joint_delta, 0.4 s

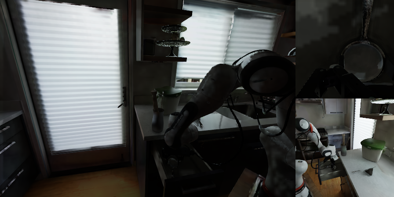R joints 53 22 -34 -143 31 158 38, 442 108 -141, -2 -1 -100, 73 68 -2, 66. Camera 57 620 475, 76 -58 -29, -60 -80 3

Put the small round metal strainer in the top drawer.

R492502508495526519475515
